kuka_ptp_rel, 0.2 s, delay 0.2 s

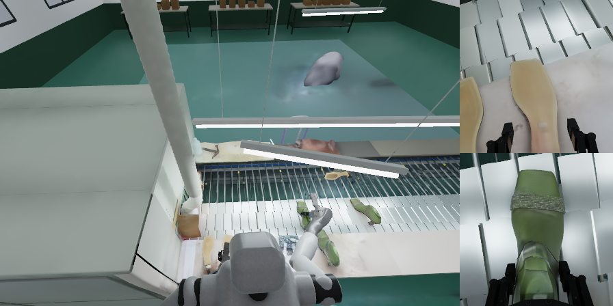R joints 28 4 42 -63 -64 49 56, 498 -460 45, 42 -3 -91, -10 -99 -1, 52. L joints 27 42 48 -130 -37 24 51, 240 111 97, 69 -14 -71, -23 -97 -3, 65. Camera -95 79 1362, 68 0 -74, -2 -100 -2

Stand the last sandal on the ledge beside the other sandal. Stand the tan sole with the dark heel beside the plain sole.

R: PTP_REL {A1 0.07, A2 0.00, A3 0.01, A4 0.20, A5 0.08, A6 -0.04, A7 -0.12}
R: GRIP(11.6)
L: GRIP(66.3)
